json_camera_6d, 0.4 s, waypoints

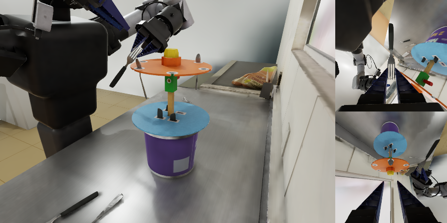R -100 -184 427, 60 49 63, -55 -32 77, 40. L -101 -187 628, -55 73 -41, 74 65 15, 23. Camera 424, 0 -91 -41
{"right": {"position": [-0.100, -0.184, 0.427], "rotation": [-0.584, 0.808, -0.075, -0.546, -0.323, 0.773], "gripper": 0.040}, "left": {"position": [-0.101, -0.187, 0.628], "rotation": [-0.374, 0.219, 0.901, 0.744, 0.651, 0.151], "gripper": 0.023}}

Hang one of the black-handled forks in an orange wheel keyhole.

{"right": {"position": [-0.100, -0.184, 0.426], "rotation": [-0.583, 0.809, -0.071, -0.544, -0.324, 0.774], "gripper": 0.040}, "left": {"position": [-0.104, -0.206, 0.568], "rotation": [0.245, 0.527, 0.814, 0.877, 0.236, -0.418], "gripper": 0.000}}
